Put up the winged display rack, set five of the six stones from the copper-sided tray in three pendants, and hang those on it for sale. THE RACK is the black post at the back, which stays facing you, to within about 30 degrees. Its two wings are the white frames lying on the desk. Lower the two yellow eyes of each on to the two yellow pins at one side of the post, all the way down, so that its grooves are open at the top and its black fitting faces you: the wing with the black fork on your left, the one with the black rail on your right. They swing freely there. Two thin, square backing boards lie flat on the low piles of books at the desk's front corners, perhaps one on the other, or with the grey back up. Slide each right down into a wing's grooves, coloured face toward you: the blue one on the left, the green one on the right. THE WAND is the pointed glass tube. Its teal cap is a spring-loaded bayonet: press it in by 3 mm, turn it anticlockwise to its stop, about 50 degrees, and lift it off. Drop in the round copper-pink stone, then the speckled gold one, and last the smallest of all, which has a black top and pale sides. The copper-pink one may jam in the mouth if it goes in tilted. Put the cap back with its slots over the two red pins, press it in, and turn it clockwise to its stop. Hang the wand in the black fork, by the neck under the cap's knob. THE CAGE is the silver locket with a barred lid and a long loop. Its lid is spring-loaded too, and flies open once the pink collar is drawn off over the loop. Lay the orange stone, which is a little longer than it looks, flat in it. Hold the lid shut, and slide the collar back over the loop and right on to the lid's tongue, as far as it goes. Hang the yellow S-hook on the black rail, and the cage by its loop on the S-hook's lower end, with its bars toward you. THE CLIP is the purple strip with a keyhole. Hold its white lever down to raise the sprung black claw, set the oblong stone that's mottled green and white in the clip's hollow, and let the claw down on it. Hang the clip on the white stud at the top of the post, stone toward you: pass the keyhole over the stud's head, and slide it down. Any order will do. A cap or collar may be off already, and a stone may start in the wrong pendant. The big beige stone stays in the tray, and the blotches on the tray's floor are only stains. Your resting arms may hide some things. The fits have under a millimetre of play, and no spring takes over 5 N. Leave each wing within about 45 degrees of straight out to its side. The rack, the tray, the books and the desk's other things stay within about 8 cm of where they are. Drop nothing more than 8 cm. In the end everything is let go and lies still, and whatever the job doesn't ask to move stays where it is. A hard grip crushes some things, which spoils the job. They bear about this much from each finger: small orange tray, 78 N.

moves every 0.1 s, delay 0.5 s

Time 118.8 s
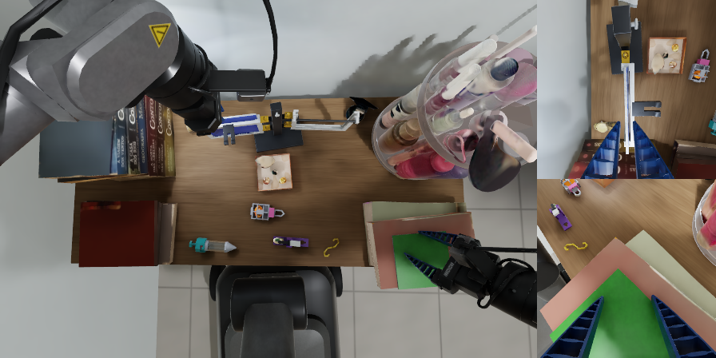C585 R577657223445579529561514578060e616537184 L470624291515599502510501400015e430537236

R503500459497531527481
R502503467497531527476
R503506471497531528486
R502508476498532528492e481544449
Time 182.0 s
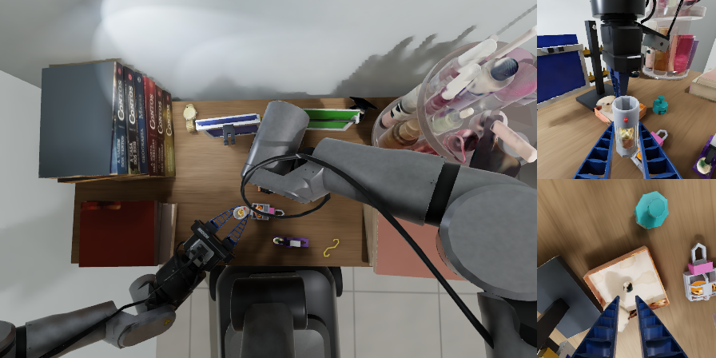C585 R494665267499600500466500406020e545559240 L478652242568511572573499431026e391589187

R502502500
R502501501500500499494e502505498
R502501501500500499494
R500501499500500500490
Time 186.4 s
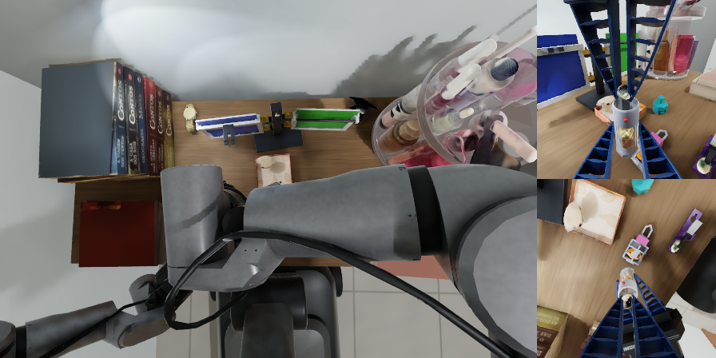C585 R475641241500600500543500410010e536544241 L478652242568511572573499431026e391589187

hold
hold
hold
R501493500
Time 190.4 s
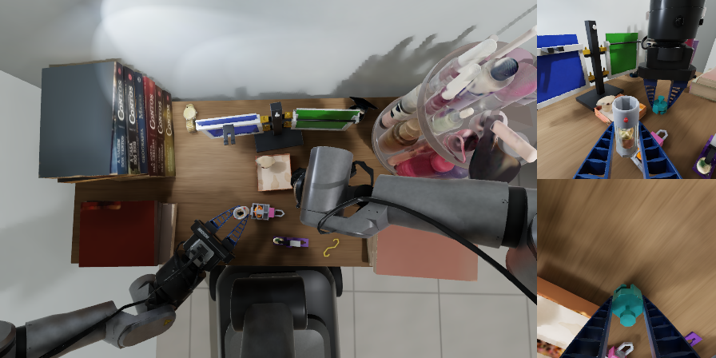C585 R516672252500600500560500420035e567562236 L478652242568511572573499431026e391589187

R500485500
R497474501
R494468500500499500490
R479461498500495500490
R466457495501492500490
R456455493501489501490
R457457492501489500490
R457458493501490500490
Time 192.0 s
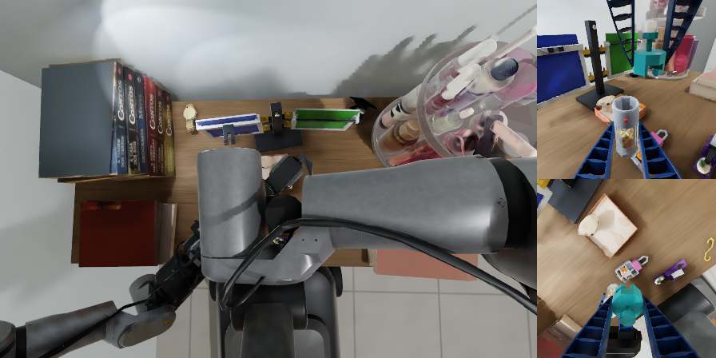C585 R485635243502600500577499436035e547544242 L478652242568511572573499431026e391589187

R501504499
hold
hold
R500502501
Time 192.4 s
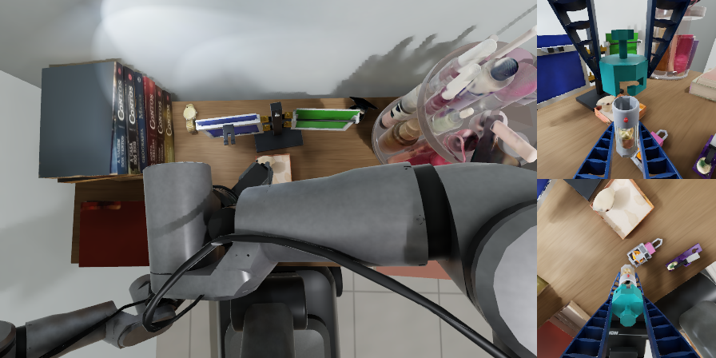C585 R475636241501600500577499437035e536542241 L478652242568511572573499431026e391589187

R500503501
R501503500499500501490
R501503500
R501505500
R500506500
R501506500e497497500
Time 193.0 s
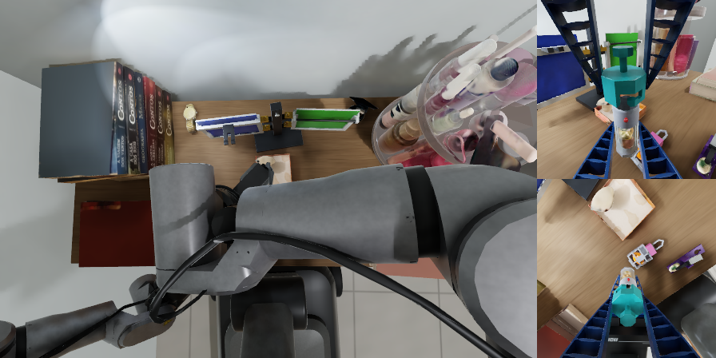C585 R476638241501600500577499437035e535543241 L478652242568511572573499431026e391589187

R501505500e497496500
R501504501
R500504500
R500503500
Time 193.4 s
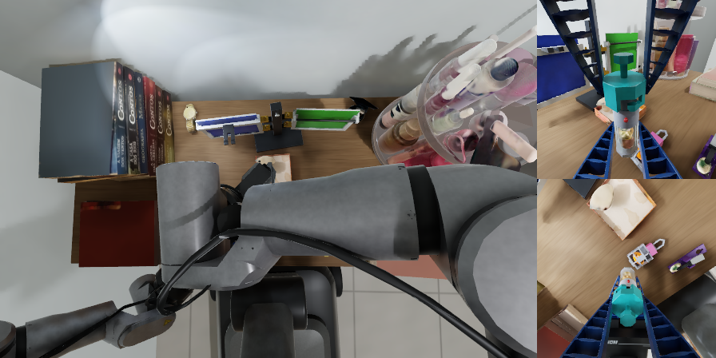C585 R476639241500600499577499437035e536544241 L478652242568511572573499431026e391589187

R500504500
R501505500
R501506500
R500504500
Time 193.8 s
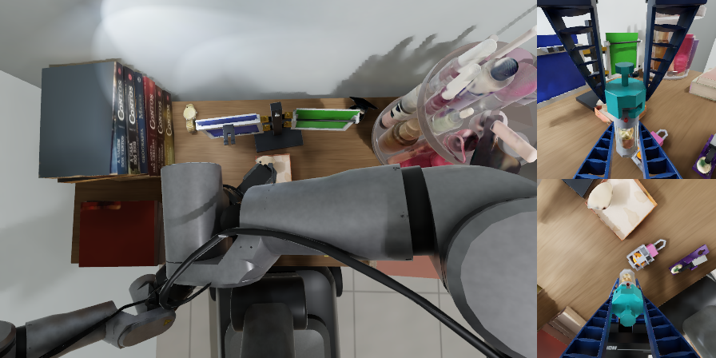C585 R476641241500600499577499437035e535544241 L478652242568511572573499431026e391589187

R500504500
R500505500
R501505500
R501504500
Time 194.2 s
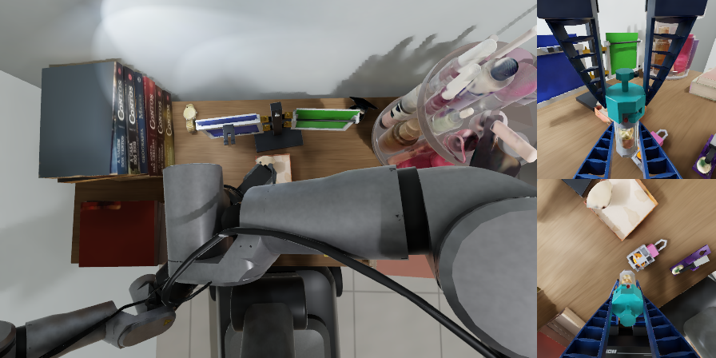C585 R476643241500600499577499437035e535545241 L478652242568511572573499431026e391589187

R501503500
R501502500
hold
hold
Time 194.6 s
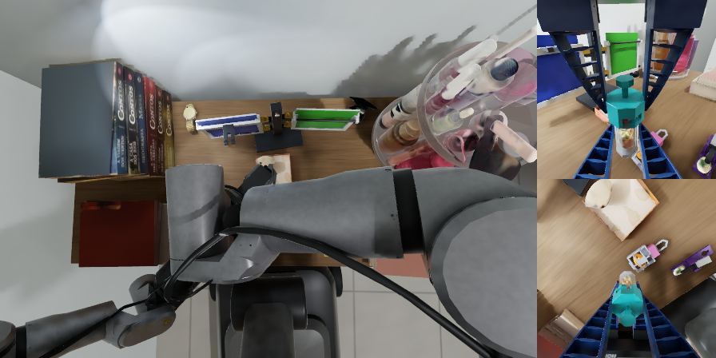C585 R476644241500600499577499436035e535545241 L478652242568511572573499431026e391589187

hold
R501501500500507500490
R501501501500514500490
R501501501500523499490
R501500500501529499490
R501500500501531500490
R501500501500530500490
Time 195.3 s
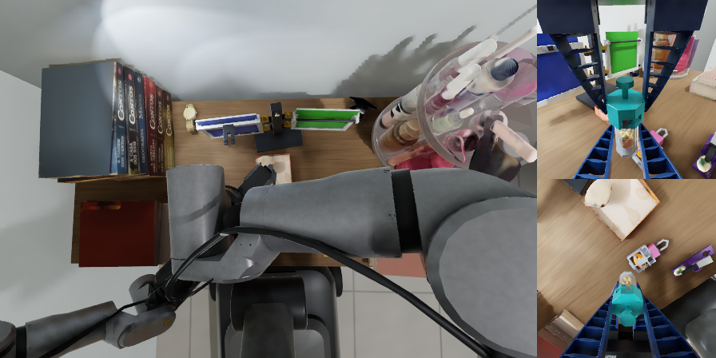C585 R476645241500600499576499435035e534546241 L478652242568512572573499431026e391589187

R501500501500530500490
R500500501500531500490
R501500501500523500490
R501500501500516500490
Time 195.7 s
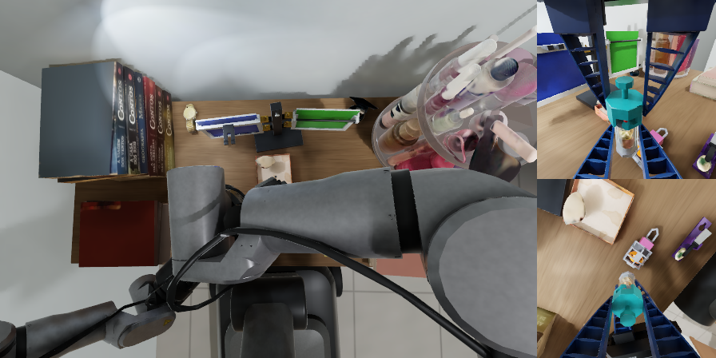C585 R476645241500600500548499412035e535546241 L477652242568512572573499431026e391589187

R501500500500508500490
R500500501
hold
hold
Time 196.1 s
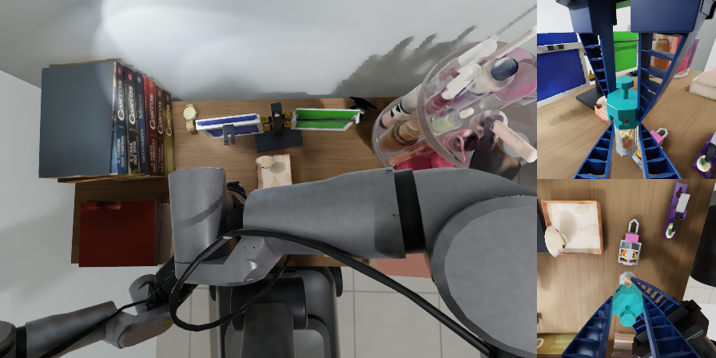C585 R476645241500600500506500400035e535546241 L478652242568512572573499431026e391589187

R500500501500501500514
R500500501500501500512
R500500501500501500510
L498506498
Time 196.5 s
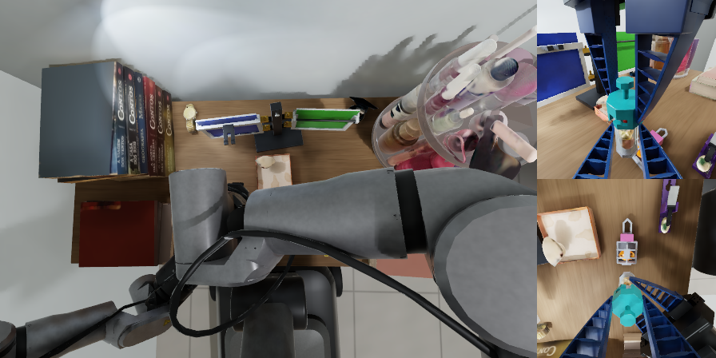C585 R476645241500600500496500400035e535546241 L478652242568512572573499431026e391589187

L498505498
L498504499
L499503499
hold
hold
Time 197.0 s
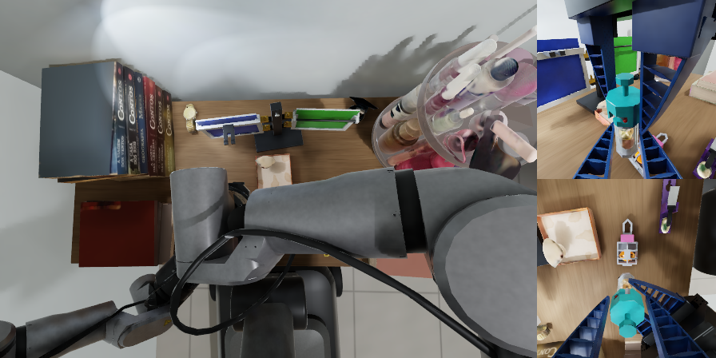C585 R476645241500600499496499400045e535546241 L478651243568510572573499432026e391589187

hold
R500492500
R500485500
R501476500
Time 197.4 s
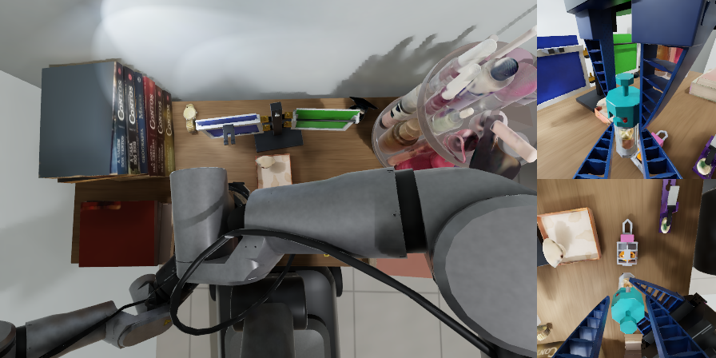C585 R476645241500600499495499400045e535546241 L478652243568511572573499431026e391589187

R502472499500502500500
R516488495501517500500 L498497513500491500490
R529507490501532500500 L497494525500482500490
R540518486500536499496 L499487539500471499490
R541520485499537500500 L496484548500463499490
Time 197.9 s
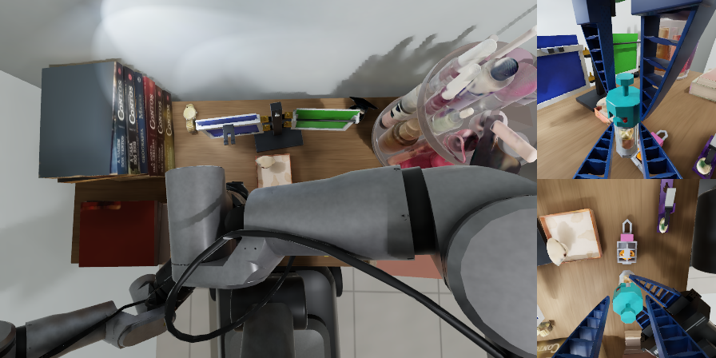C585 R476641241501600499495499400045e537544241 L478652242568511572573499431026e392590187

R542521484499538500495 L497484549500465497490
R542522483499538499500 L496488546500469497490
R541521482499537499495 L497493536500481498490e536518499
R542521482499538500500e541525490 L499497526500492499490e519508503
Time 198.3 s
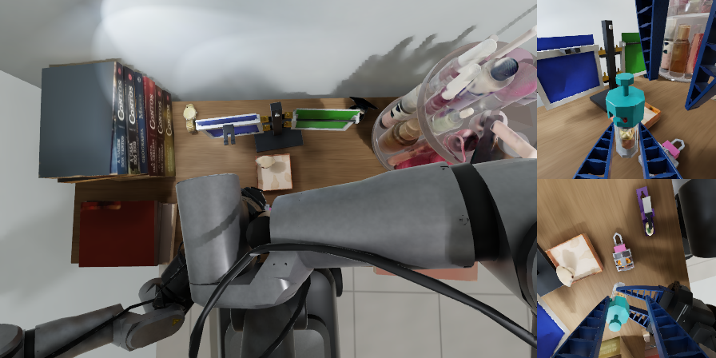C585 R483638239500600501463501407045e544540242 L476651250554512584584501446026e395593184

R542521482499538500495e545530486 L496502523
R541521480498539500500 L498501523
R539521481499539501500 L500499515
R541521481499539500500 L500498506
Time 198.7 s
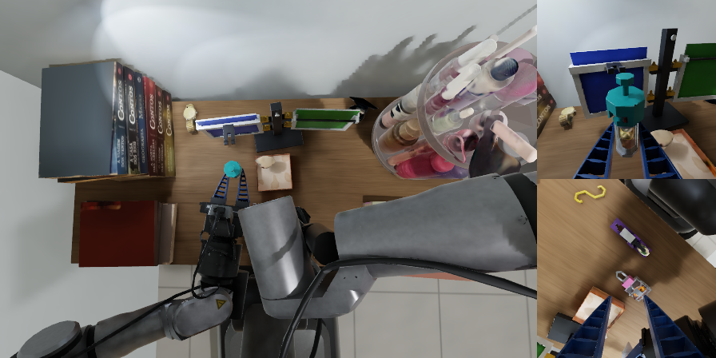C585 R499646234500600501418500443040e557544241 L474646269512512599599500488026e410605181

R542521479498538500495e541523470 L501499501
R541521480499539500495e540522466
R532517483499531500500 L501498501
R522512487498520500500 L501498501
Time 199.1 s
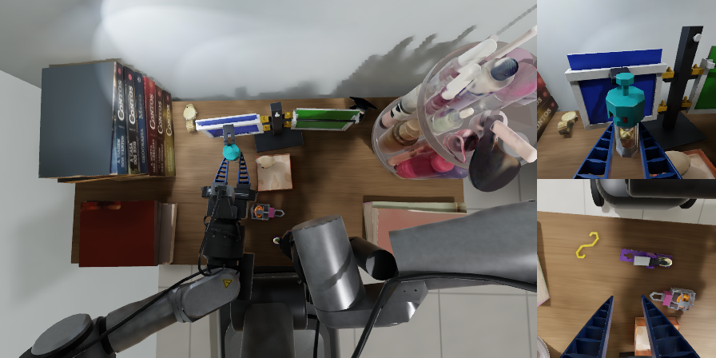C585 R515654229500600501400500498035e573553236 L473647277507512599600500493026e415606183

R510505494499509500500
R504502498
hold
hold
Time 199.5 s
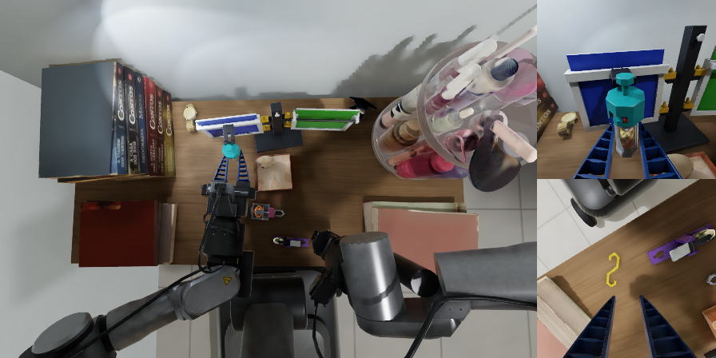C585 R532663223500600501414499551030e588560226 L473647278507512599600500493026e415606184

hold
L500500501
L499501502500500499490
L498501503
